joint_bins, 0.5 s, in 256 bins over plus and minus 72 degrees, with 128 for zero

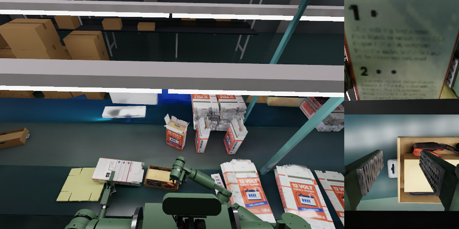R joints 145 -124 33 55 33 -108 78, 354 4 127, 0 1 -100, 13 99 1, 50. L joints -61 -109 62 -86 49 -52 58, 416 483 107, 100 -5 3, 3 5 -100, 69. Camera -75 57 1292, 69 0 -72, 1 -100 1

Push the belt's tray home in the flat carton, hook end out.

126 128 126 127 127 129 128 61 128 128 128 128 128 128 128 170
